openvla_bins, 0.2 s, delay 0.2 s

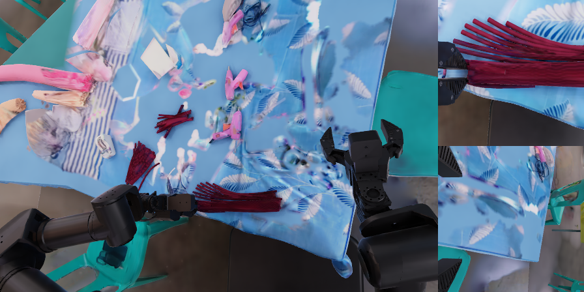R 335 -56 663, 19 -66 73, 92 -14 -36, 108. L -91 213 941, 43 18 88, 1 98 -21, 11. Camera 865, -41 -18 -90

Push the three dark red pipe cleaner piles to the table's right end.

128 128 128 128 128 128 255 134 127 126 128 128 128 25
